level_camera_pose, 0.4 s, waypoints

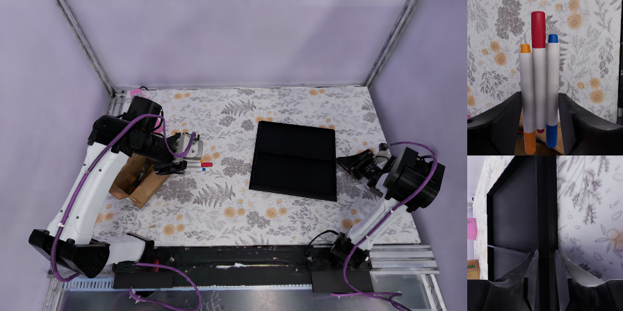R 396 931 526, -40 35 85, 53 84 -10, 20. L -149 679 377, 62 77 11, -4 17 -99, 37. Camera 958, -1 86 51, 100 1 0
R599733382460535585553584490020 L463670344562577511496517401037

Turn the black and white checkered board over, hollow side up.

R603716381457533584556583496030 L463670344563577511496517402034
